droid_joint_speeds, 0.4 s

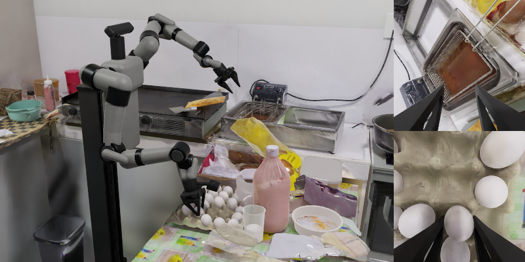R joints 9 15 3 -118 17 87 5, 427 -241 43, 31 0 -95, 2 -100 1, 39. L joints -52 109 -49 -140 43 43 -9, 396 367 367, 60 16 -78, -59 -56 -58, 45. Camera 898 -1602 888, -31 89 -34, 94 33 0

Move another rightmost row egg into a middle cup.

[0.00, -0.01, -0.01, -0.01, -0.16, 0.03, -0.15, 0.40, 0.00, 0.00, 0.00, 0.00, 0.00, 0.00, 0.00, 0.50]
